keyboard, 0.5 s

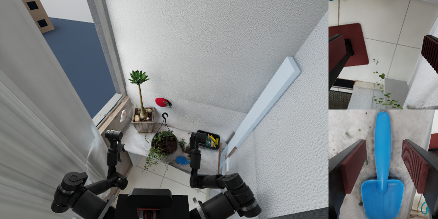R 257 1199 505, 14 99 -8, -19 -5 -98, 44. L -366 1174 530, 5 100 1, 14 -2 99, 86. Camera 1254, 0 73 68, 100 -1 0

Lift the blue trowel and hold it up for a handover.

R> d11 f35 s3 k2 e2 j3 z2 L> d1 r1
